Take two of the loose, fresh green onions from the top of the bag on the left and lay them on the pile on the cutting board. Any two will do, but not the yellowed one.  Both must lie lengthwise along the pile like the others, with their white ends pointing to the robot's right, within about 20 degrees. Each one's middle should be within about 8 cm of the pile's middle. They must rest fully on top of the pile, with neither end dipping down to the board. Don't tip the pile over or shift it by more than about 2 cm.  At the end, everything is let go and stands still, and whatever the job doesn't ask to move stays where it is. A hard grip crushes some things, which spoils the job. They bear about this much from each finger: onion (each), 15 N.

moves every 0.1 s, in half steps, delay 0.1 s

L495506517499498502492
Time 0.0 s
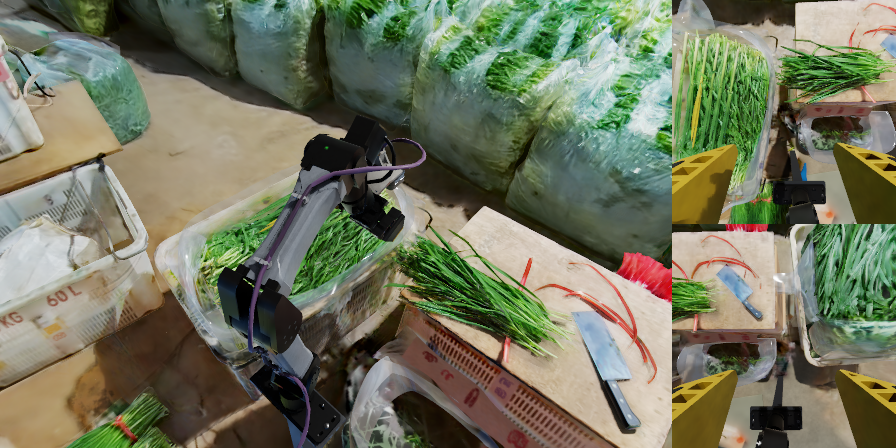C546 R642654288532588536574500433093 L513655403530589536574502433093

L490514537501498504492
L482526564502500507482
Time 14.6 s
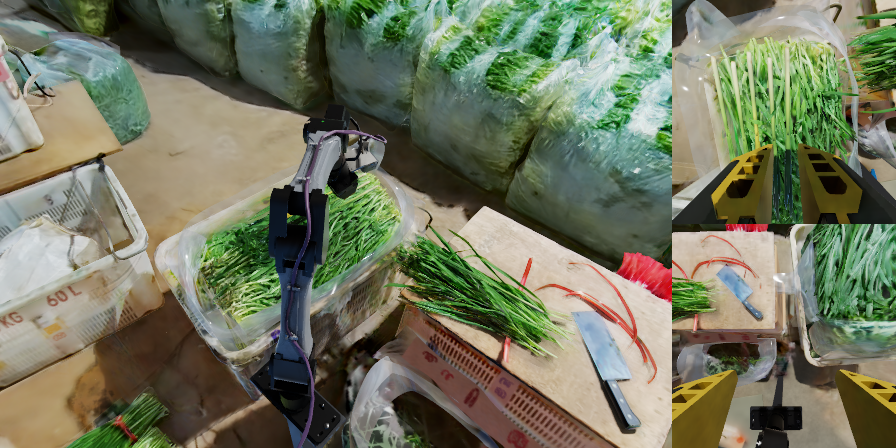C546 R642654288532588536574500433093 L499683457518592535554520418020

hold
L501516504498502501500
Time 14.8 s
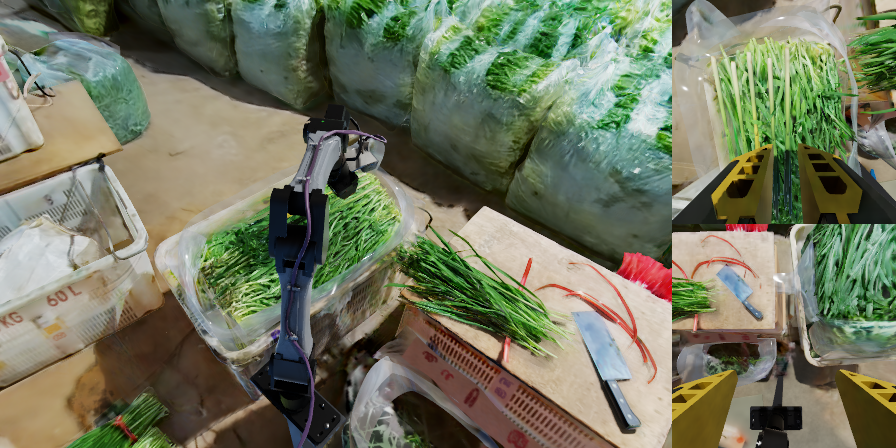C546 R642654288532588536574500433093 L499683457518592535554520419020

L504532509493502502500
L506556516487502503500
L508578525484502504500
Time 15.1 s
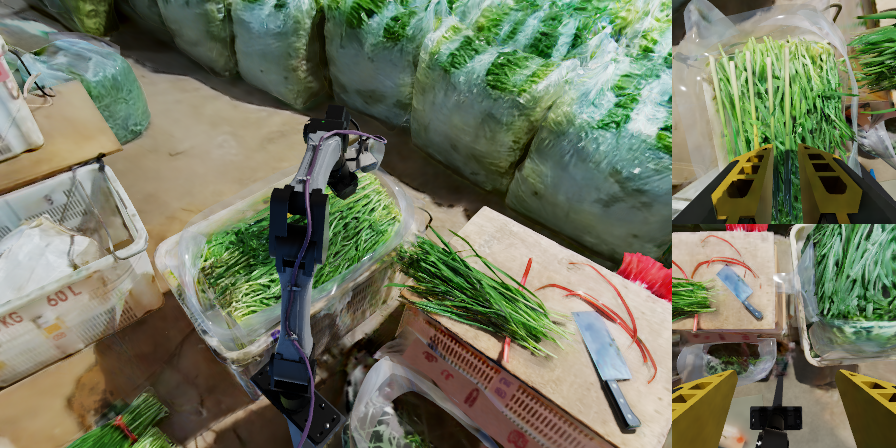C546 R642654288532588536574500433093 L499685457517593533554519418020

L508574523484502504500
L507560519489502503500
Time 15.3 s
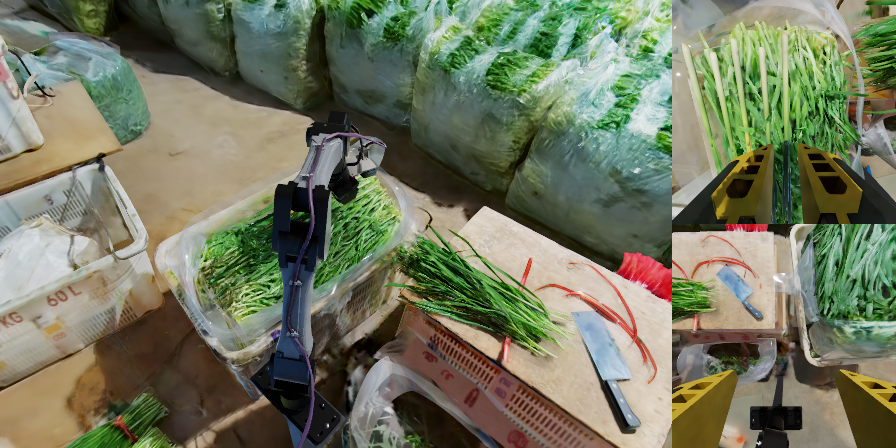C546 R642654288532588536574500433093 L500692458517595528554515417020

L508536517493502502500
L506524514
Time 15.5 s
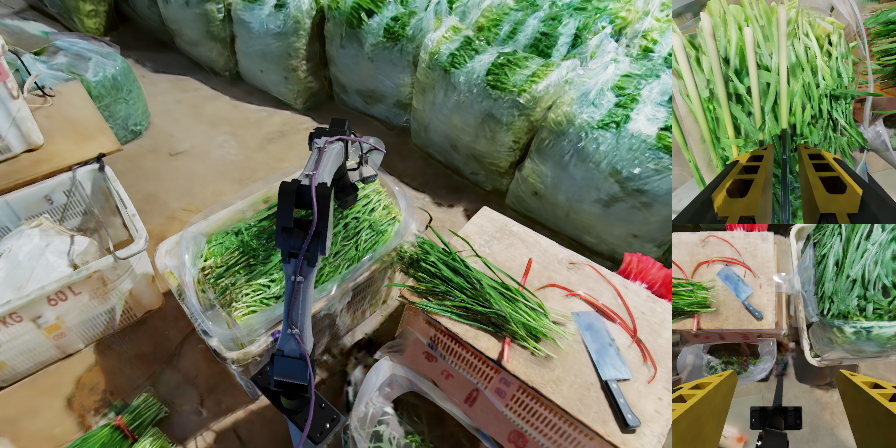C546 R642654288532588536574500433093 L500698459516596523554511417020

L507518512498502501500
L506520508
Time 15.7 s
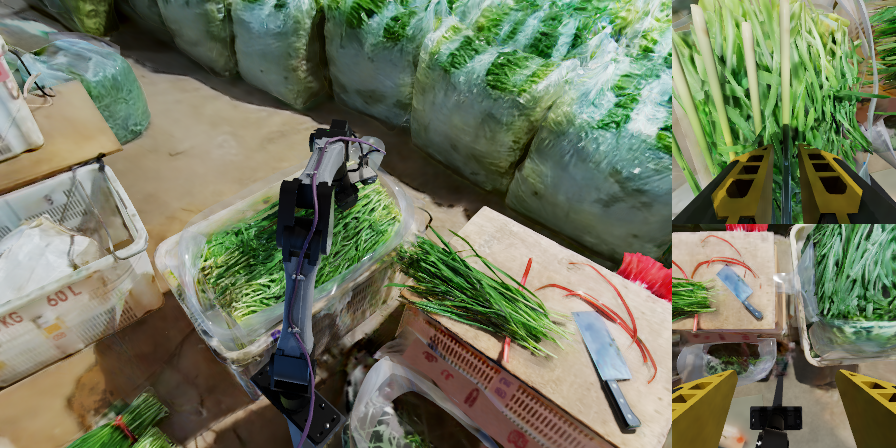C546 R642654288532588536574500433093 L500699460516596523554511417020

L506516508498502501487
L507516506498502501487
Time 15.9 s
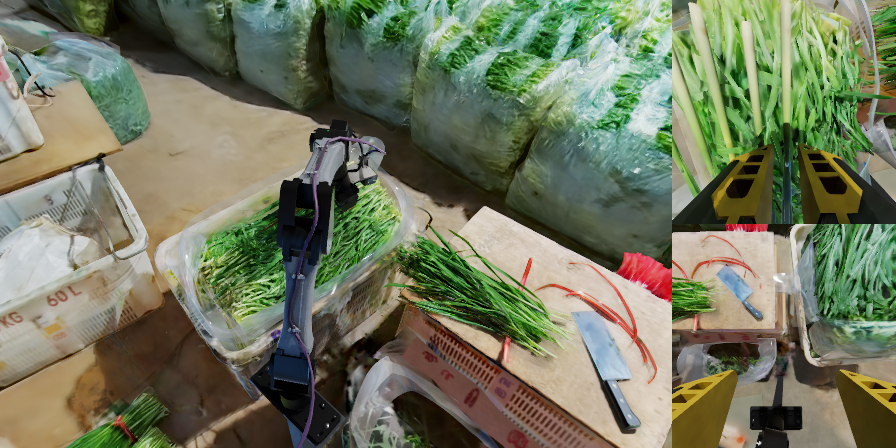C546 R642654288532588536574500433093 L500699460516596523554511417016

L507516506498502501494
L505516504
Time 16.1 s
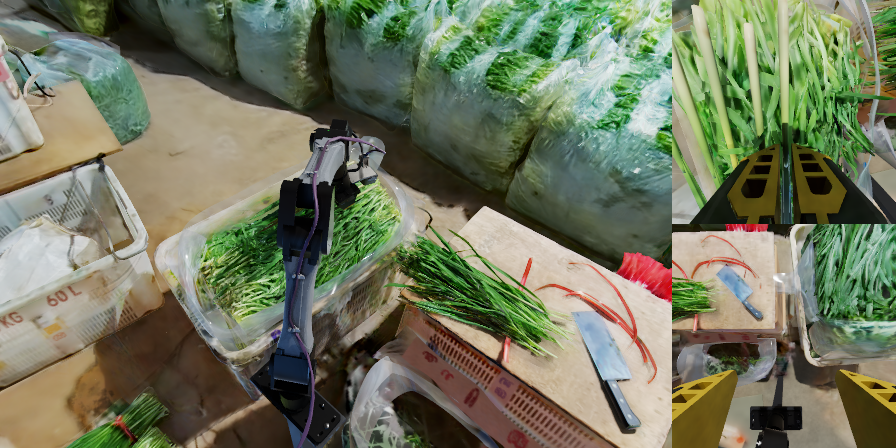C546 R642654288532588536574500433093 L500699460516596523554511417007

L505516504
L505516504
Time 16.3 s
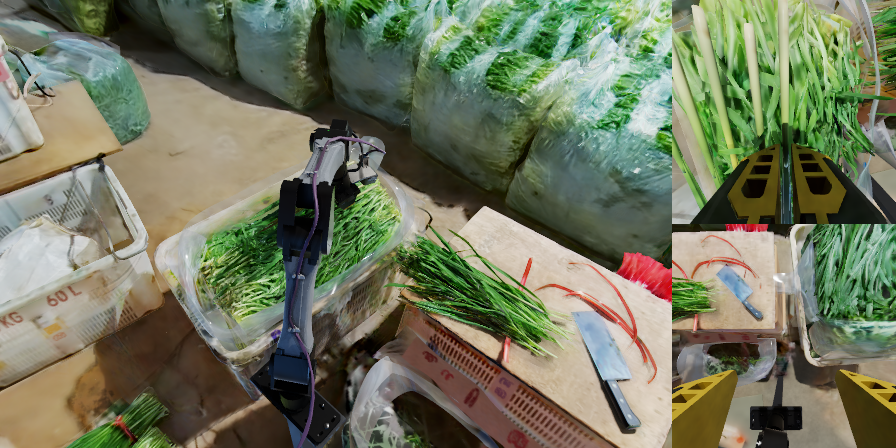C546 R642654288532588536574500433093 L500699460516596523554511417006

L503494503504502501500
L501472502508502500500
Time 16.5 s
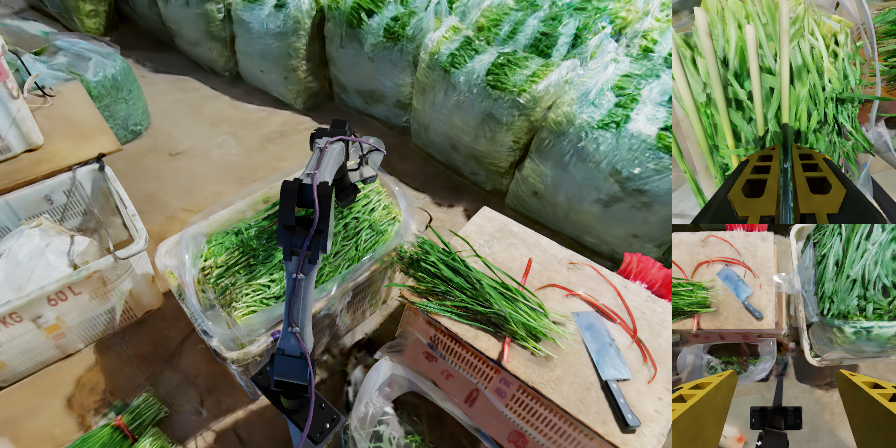C546 R642654288532588536574500433093 L500699461516596523554511417006

L501448502515502500500
L501422504521502498500
L501424502521502498500
L501426504519502497500
L501428502519502497500
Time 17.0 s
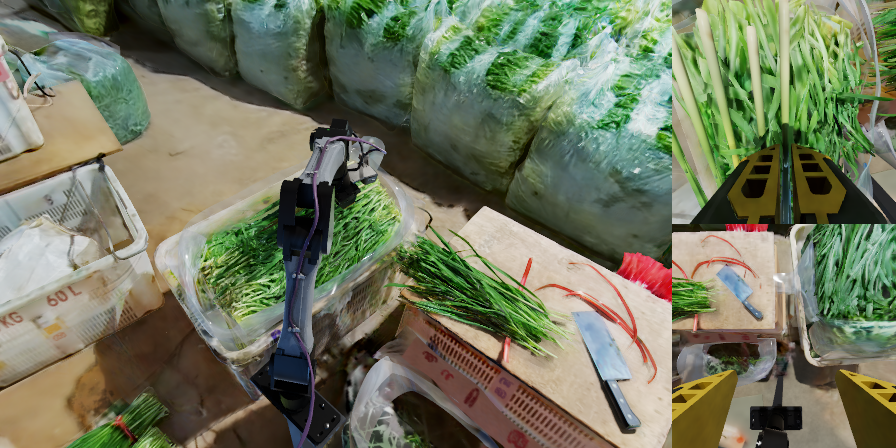C546 R642654288532588536574500433093 L500699461516596523554511417007

L501430502519502499500
L502432501519502499500
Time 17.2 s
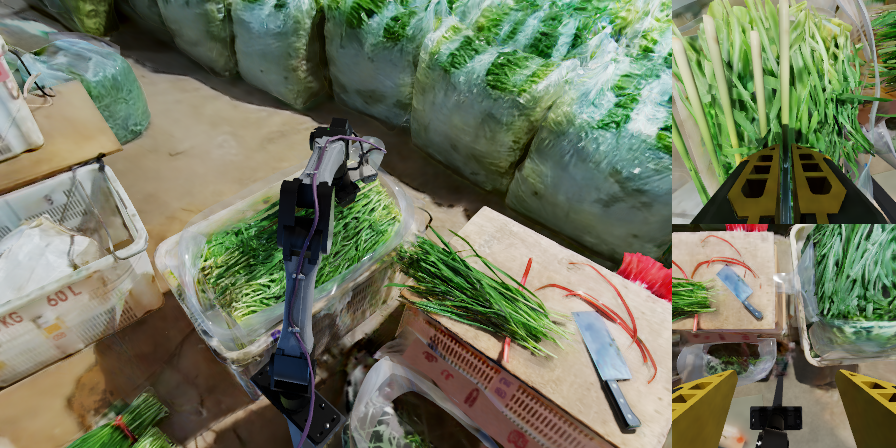C546 R642654288532588536574500433093 L500698461516596524554512417007

L502432501519502499500
L502438501517502498500
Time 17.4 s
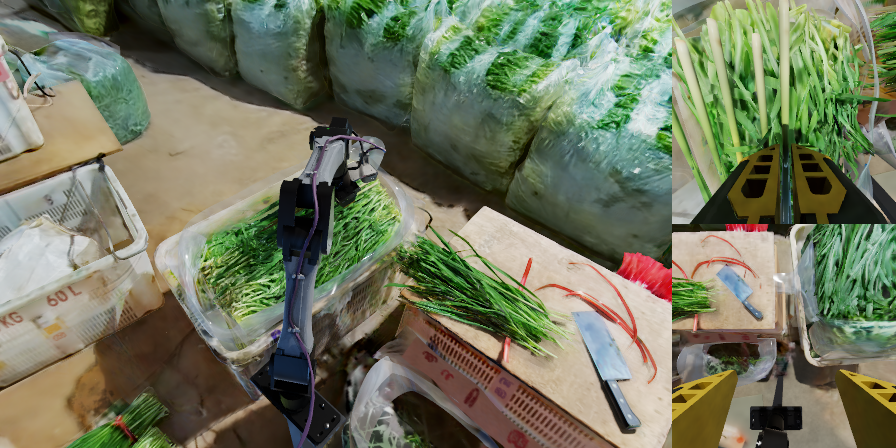C546 R642654288532588536574500433093 L500697461516595525554513417007

L501454502513502499500
L501478502506502500500
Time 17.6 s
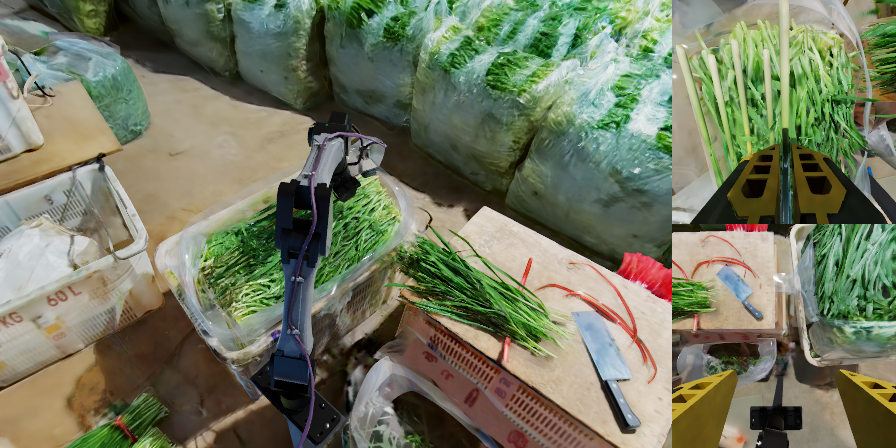C546 R642654288532588536574500433093 L500691461517594530554516418007

hold
L500508500
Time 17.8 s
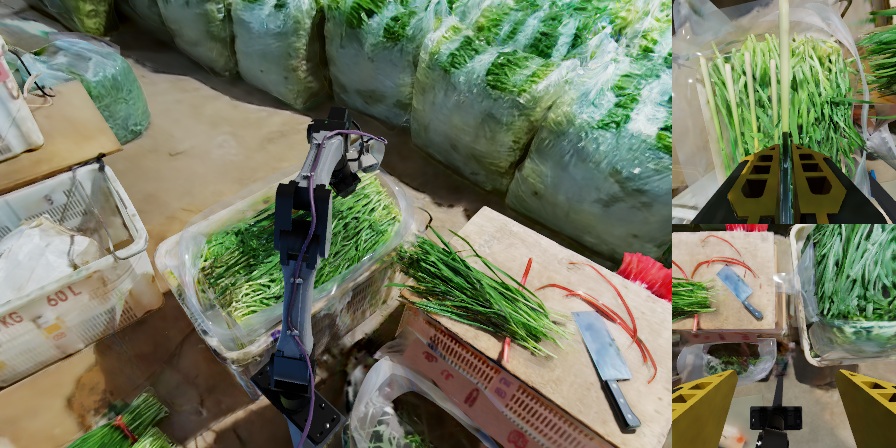C546 R642654288532588536574500433093 L500689461517593532554518418007

L500508500
L500508500
L500508500
L500508500
L500508500
L500508500
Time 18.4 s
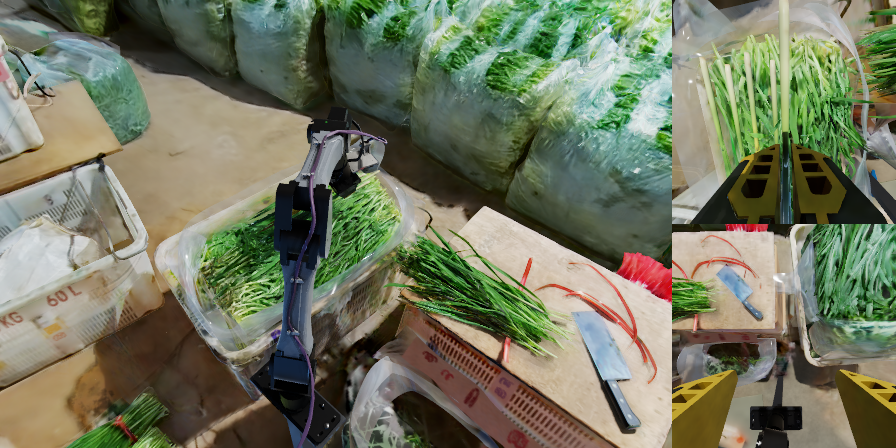C546 R642654288532588536574500433093 L500689461517593532554518418007

L500508500
L500508500
L518502488499504502500
L534496474499510502500
L560492454501520502500
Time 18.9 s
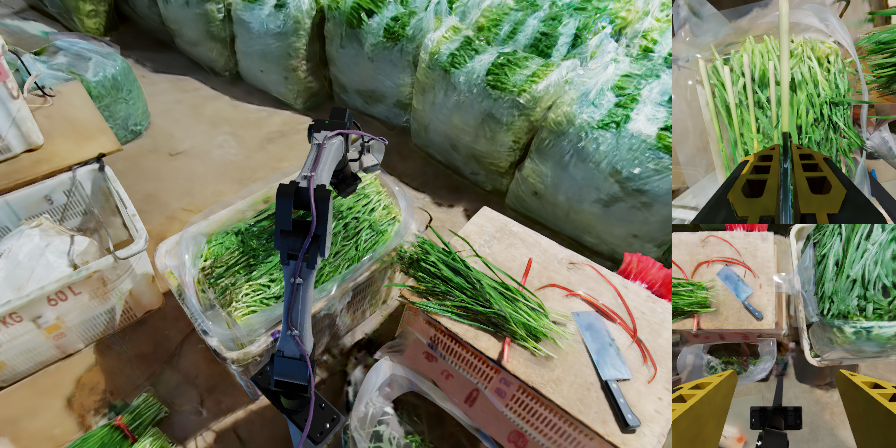C546 R642654288532588536574500433093 L502689461518593532553518417007

L575488440503528505500
L592480424507536506500
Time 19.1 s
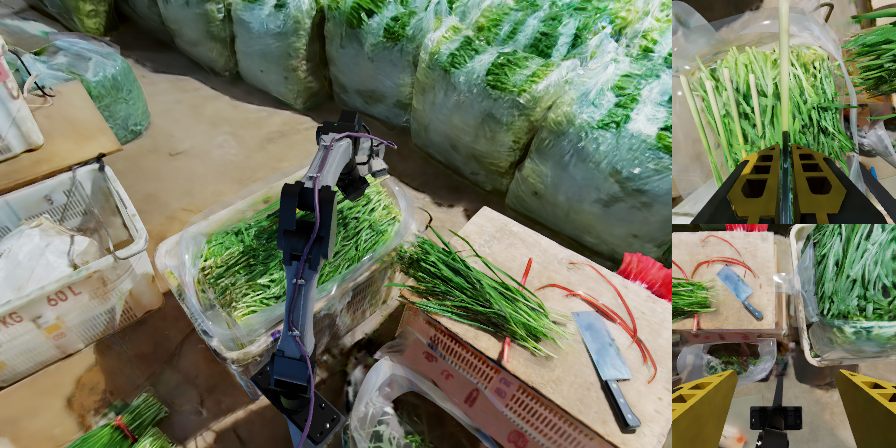C546 R642654288532588536574500433093 L508690457519594529547517414007

L603470419513542506500
L614476409514550508500
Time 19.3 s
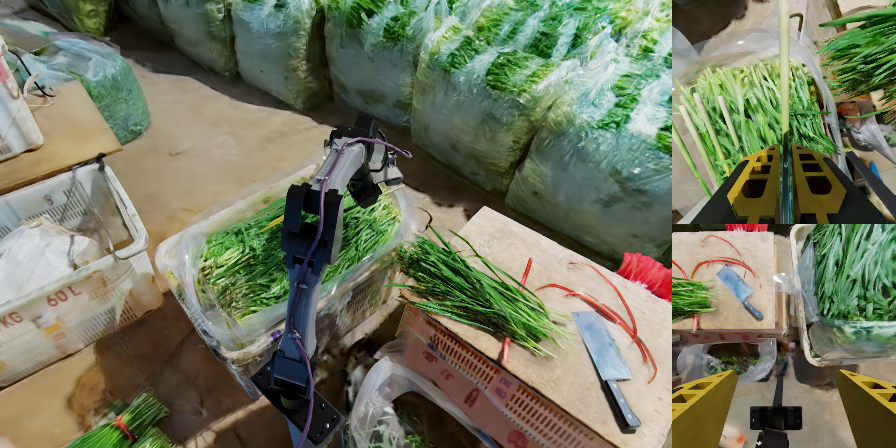C546 R642654288532588536574500433093 L517690451521594526537517409007

L619486406516556509500
L621498409516558509500
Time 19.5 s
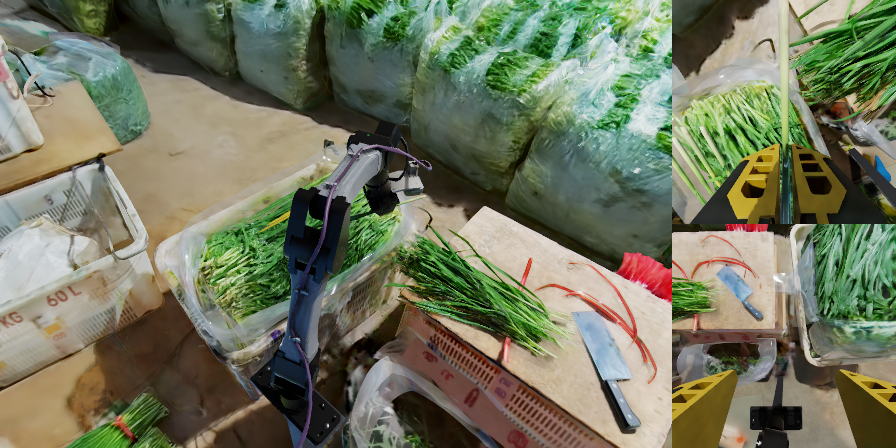C546 R642654288532588536574500433093 L528688443524594525523520405007

L619508408516558509500
L618514412516558509500
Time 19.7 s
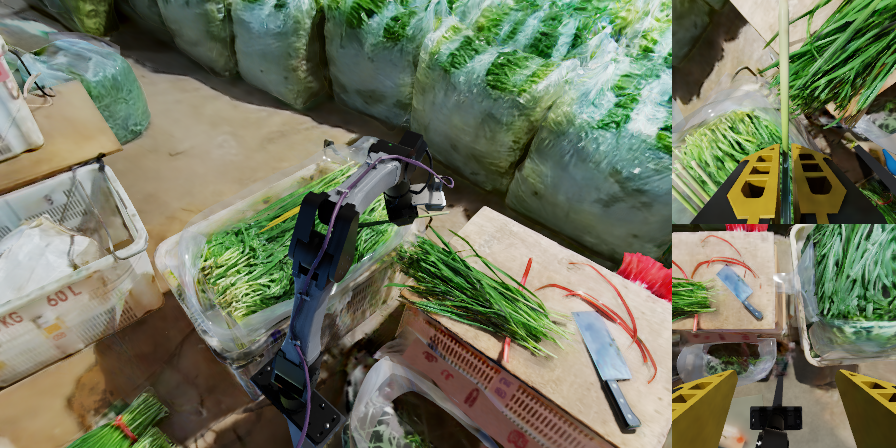C546 R642654288532588536574500433093 L540689434526594523505522403007

L617518414518558509500
L618526419516556509500
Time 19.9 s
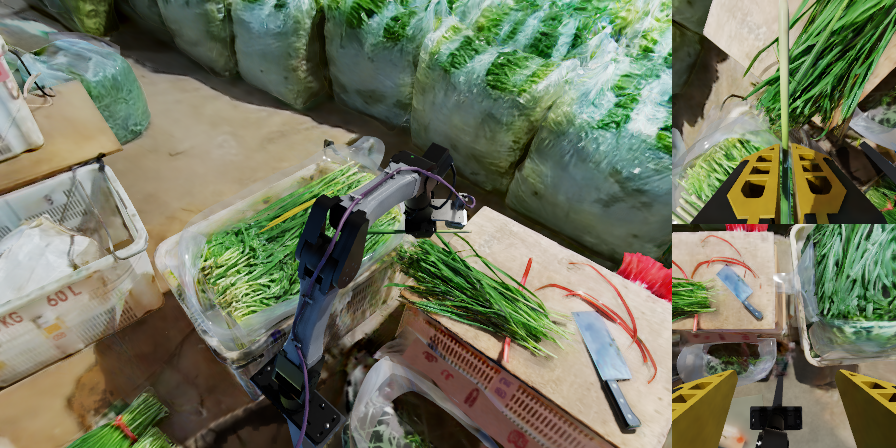C546 R642654288532588536574500433093 L551691426528594521488525404007

L617542420514554510500
L612568425509548513500
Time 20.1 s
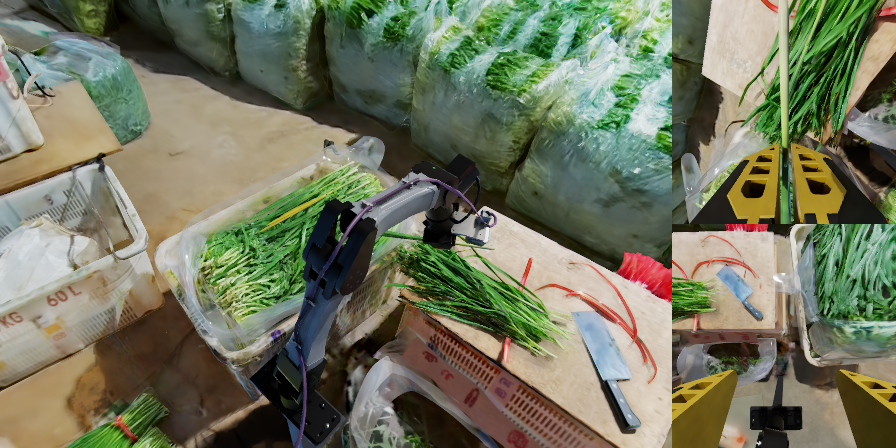C546 R642654288532588536574500433093 L562691417531593520471529409007

L612584433506544514500
L600586447505534514500
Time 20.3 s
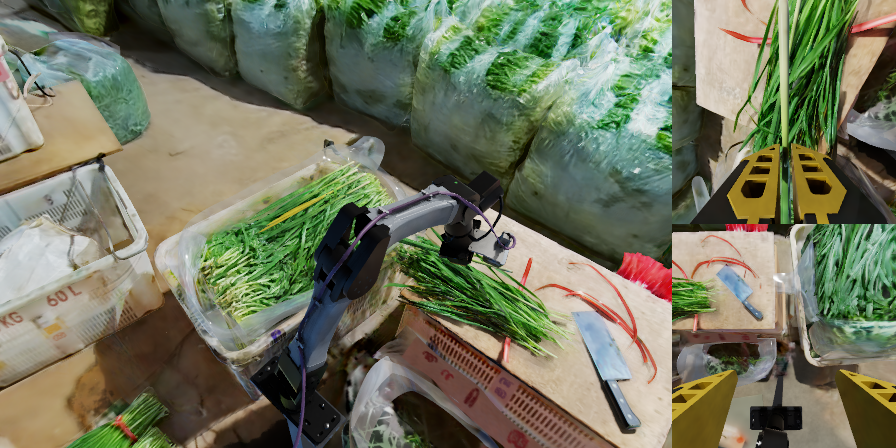C546 R642654288532588536574500433093 L571696409530594516457528414007

L588580458504526509500
L565574474502516509500
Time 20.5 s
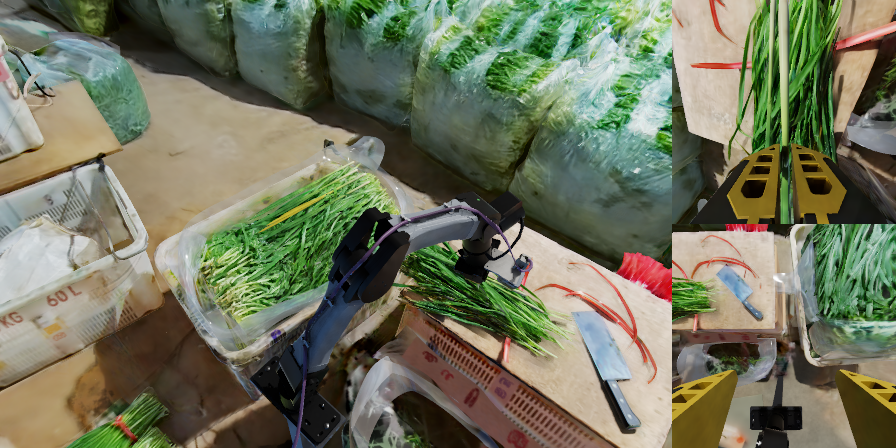C546 R642654288532588536574500433093 L580703403528595512447526419007

L548570484501510511500
L530560496500506508500
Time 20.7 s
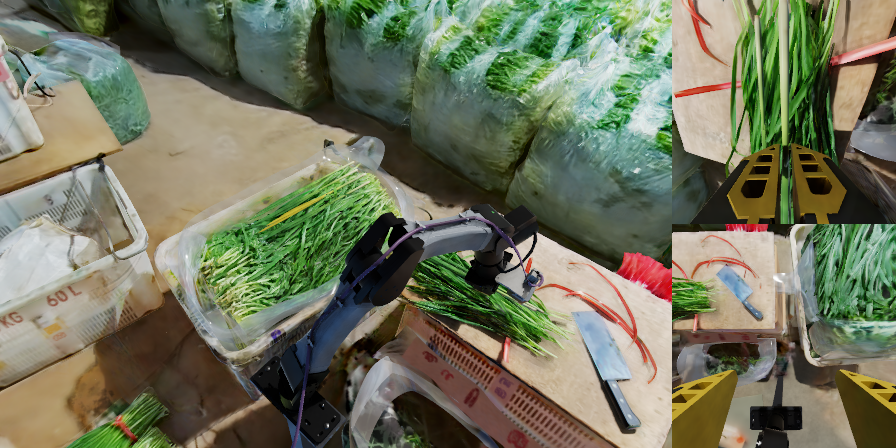C546 R642654288532588536574500433093 L586708399527596510442524422007

L518552501500502508500
L507536504500500506500
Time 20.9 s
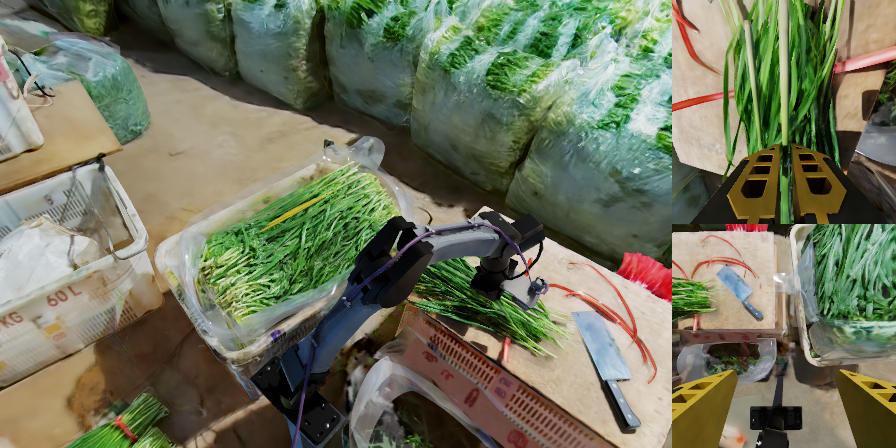C546 R642654288532588536574500433093 L588713398525596509440523423007

L504522507
L502516507
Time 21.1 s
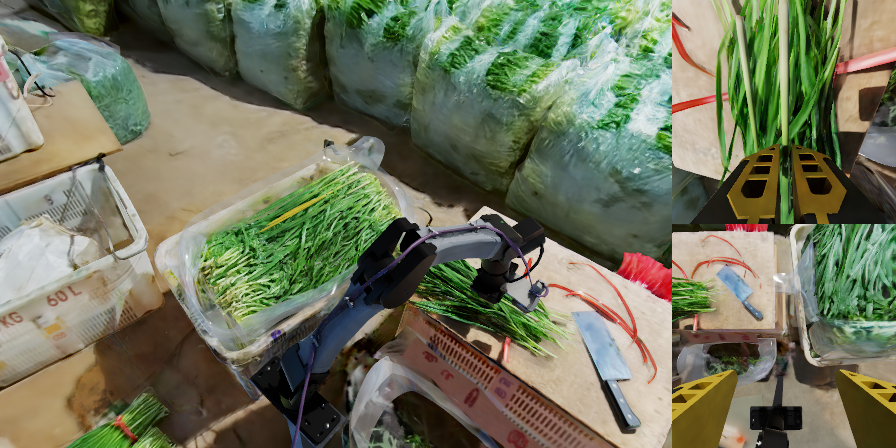C546 R642654288532588536574500433093 L589714398524597509440522423007

L500516506
L501516504
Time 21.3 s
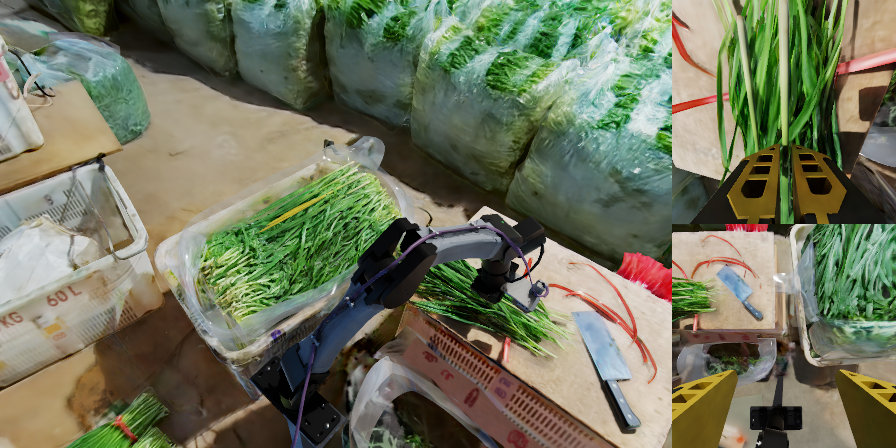C546 R642654288532588536574500433093 L589714399524597509440522423007

L499512502
L499508502
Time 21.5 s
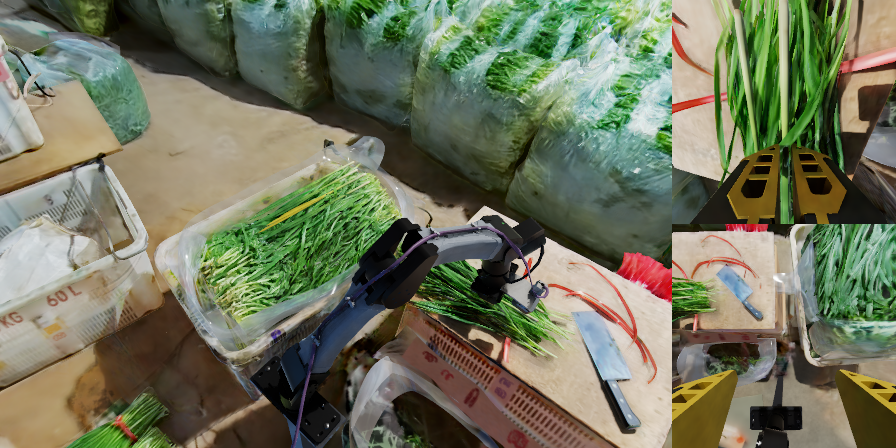C546 R642654288532588536574500433093 L589716399524597509440522423007

hold
hold
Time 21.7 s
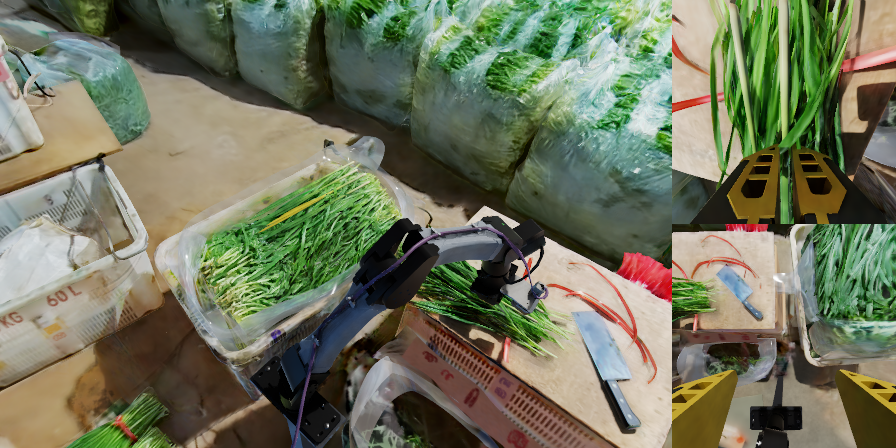C546 R642654288532588536574500433093 L589716399523597509440522423007

L500500500500500500514
L500500500500500500514
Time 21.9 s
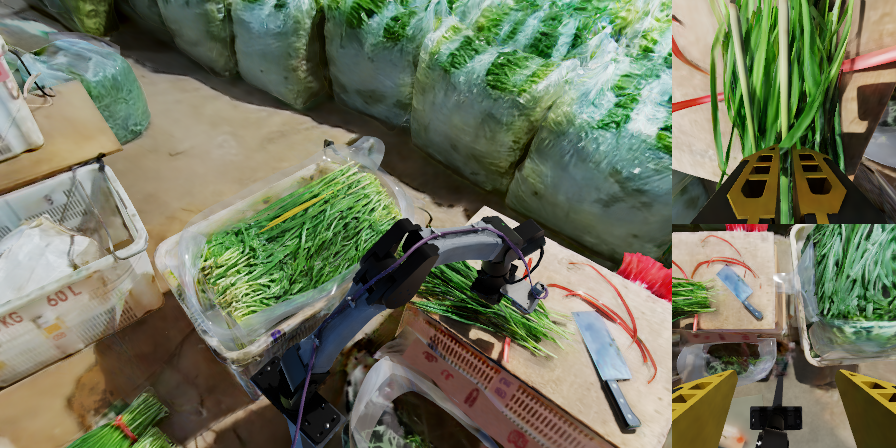C546 R642654288532588536574500433093 L589716399523597510440522423009

L498500499500500500509
L495504496
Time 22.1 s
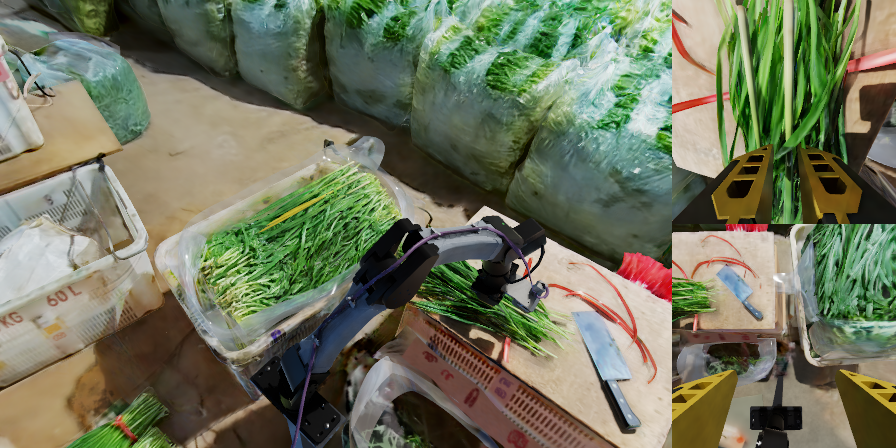C546 R642654288532588536574500433093 L590716400524596511440523423020

L495504496
L495504496
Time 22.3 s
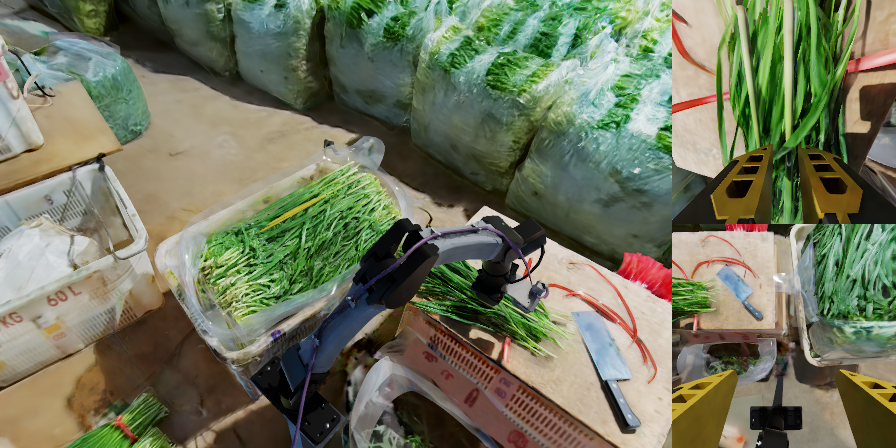C546 R642654288532588536574500433093 L590716400524596511440523423020

L495488495500500500500
L493472494501500496500
L488440492505500491500
L482410491506500485500
L474386489509500482500
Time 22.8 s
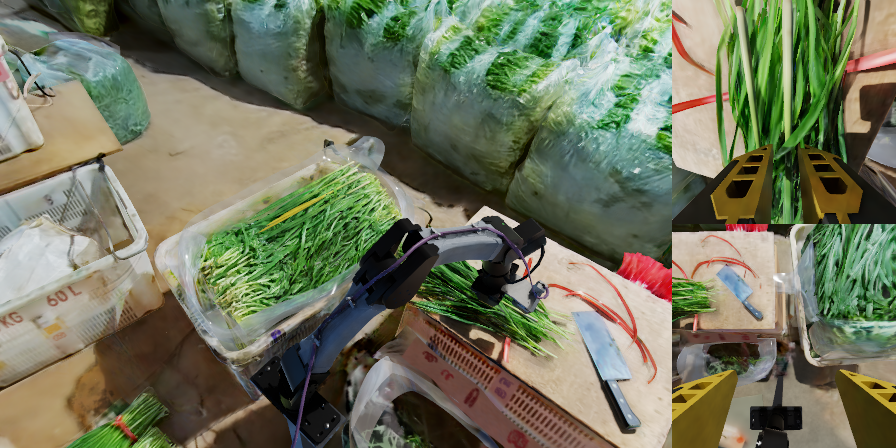C546 R642654288532588536574500433093 L589715399524596511440523424020

L474368491510500478500
L474386491510500480500
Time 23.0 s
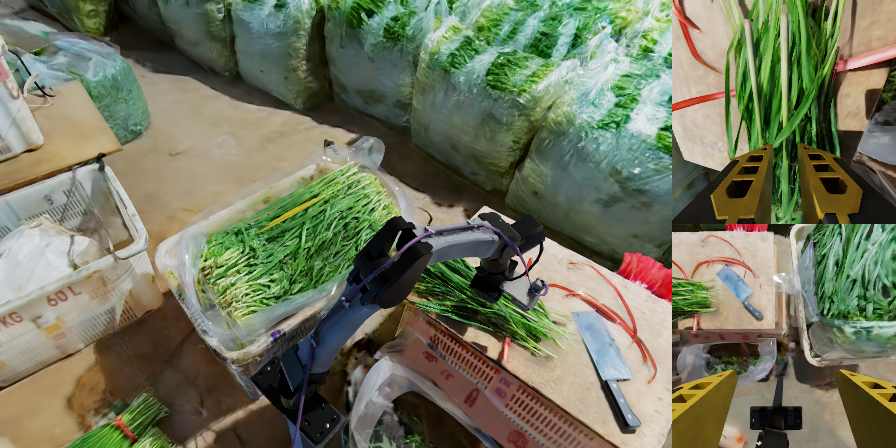C546 R642654288532588536574500433093 L588709399527595512441527424020

L474414491506500485500
L477450492502500492500
